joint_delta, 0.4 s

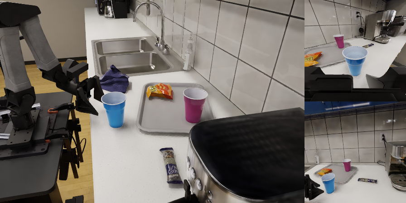R joints 43 94 17 24 75 53, 269 37 57, 77 -61 -20, -62 -78 -2, 73. Camera 269 -740 524, 22 84 -50, 97 -26 0

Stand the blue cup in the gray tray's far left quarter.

R493528506526517494501
